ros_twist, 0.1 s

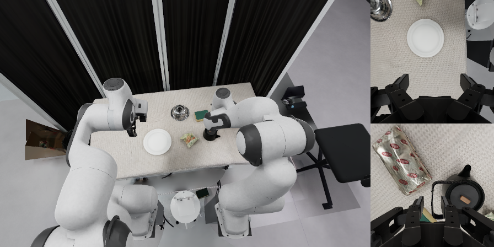R 491 -196 104, 11 -8 -99, -86 50 -14, 30. L 337 250 315, 3 -2 -100, -100 -2 -3, 85. Camera -108 32 1157, 48 -2 -88, -1 -100 2

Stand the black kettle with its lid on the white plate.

right_twist: {linear: {x: 0.003, y: -0.001, z: -0.002}, angular: {x: 0.03, y: 0.00, z: 0.01}}
right_gripper: {position: 0.031}
left_twist: {linear: {x: 0.000, y: 0.000, z: 0.000}, angular: {x: 0.00, y: 0.00, z: 0.00}}
left_gripper: {position: 0.085}
